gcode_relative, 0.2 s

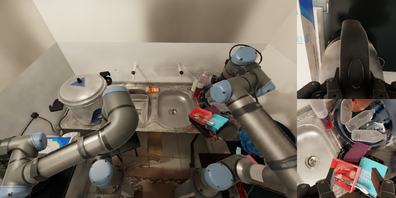R 429 -372 415, 37 -21 -91, -50 -86 0, 58. L 3 690 227, -2 24 -97, -100 -7 0, 38. Camera -129 42 951, 65 3 -76, 3 -100 -1

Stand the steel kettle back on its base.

T1 G91 G1 X0.0 Y0.0 Z0.0 A0.0 B0.0 C0.0 S58.4
T2 G91 G1 X1.1 Y2.6 Z-17.6 A0.3 B-0.1 C0.0 S0.2
